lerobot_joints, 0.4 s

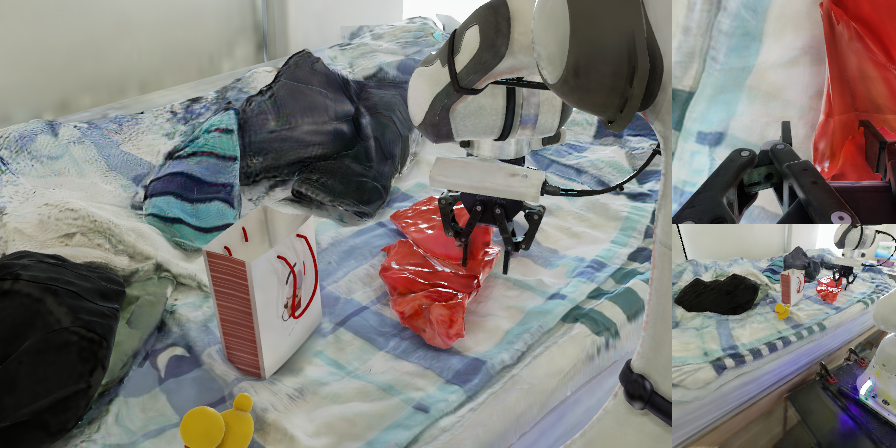R joints -29 8 -3 -119 2 128 25, 489 -294 69, -1 0 -100, 85 52 -1, 50. Camera -178 460 652, 71 -53 -47, -60 -80 0
{"j1.pos": -28.5, "j2.pos": 8.2, "j3.pos": -2.6, "j4.pos": -119.4, "j5.pos": 2.0, "j6.pos": 128.3, "j7.pos": 25.2, "grip.pos": 57}

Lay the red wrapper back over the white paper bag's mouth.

{"j1.pos": -28.6, "j2.pos": 9.6, "j3.pos": -2.4, "j4.pos": -120.8, "j5.pos": 2.8, "j6.pos": 131.6, "j7.pos": 24.4, "grip.pos": 57}
